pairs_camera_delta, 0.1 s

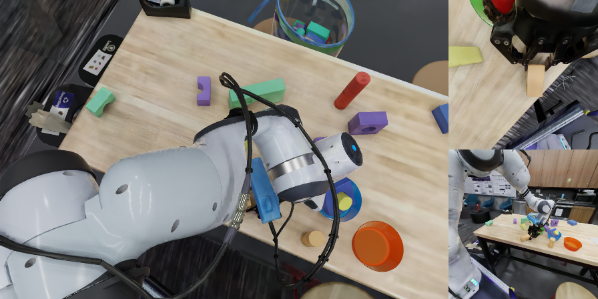R 62 135 856, -51 40 76, 27 91 -31, 45. Camera 876, 0 -30 -95

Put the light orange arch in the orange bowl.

position x=-6 y=-2 z=-2 rotation rx=+0.7 ry=+0.5 rz=+0.3 grip=-41
